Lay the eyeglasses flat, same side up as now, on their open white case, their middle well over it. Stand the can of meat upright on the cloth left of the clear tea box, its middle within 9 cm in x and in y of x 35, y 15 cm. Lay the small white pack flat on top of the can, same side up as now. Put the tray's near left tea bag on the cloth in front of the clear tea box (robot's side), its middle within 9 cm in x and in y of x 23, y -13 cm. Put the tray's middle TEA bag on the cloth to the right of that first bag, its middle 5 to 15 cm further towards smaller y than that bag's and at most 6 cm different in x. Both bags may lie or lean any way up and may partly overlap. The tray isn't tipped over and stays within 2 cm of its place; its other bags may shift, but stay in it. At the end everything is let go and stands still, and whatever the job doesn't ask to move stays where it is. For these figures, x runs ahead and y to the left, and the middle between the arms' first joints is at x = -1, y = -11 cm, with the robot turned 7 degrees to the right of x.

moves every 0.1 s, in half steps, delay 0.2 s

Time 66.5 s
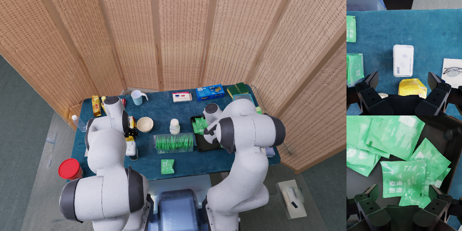C557 R570791404525596511588473538085e563643326 L428753371500599488400499491085e454636275

R498542514
R505528516
R511520518499500502500
R511516516
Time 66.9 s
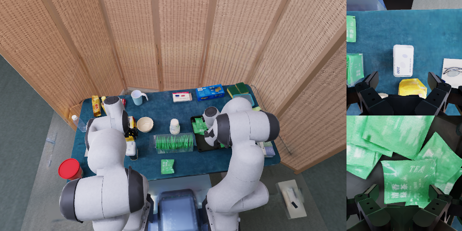C557 R570798404525596510588473538085e562647332 L428753371500599488400499491085e454636275

R512518514496500513500
R513522513490500524500
R509526511485498533500
R507528511483498539500
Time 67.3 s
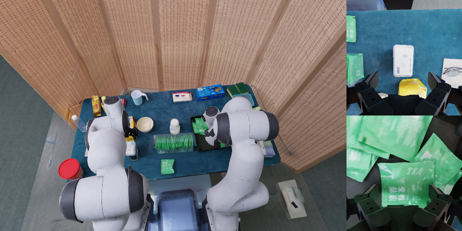C557 R571799405523597510589476538085e564648333 L428753371500599488400499491085e454636275

R503526509486498529500
R499522508490498518500
R492518504493498508500
R485516501494498506500
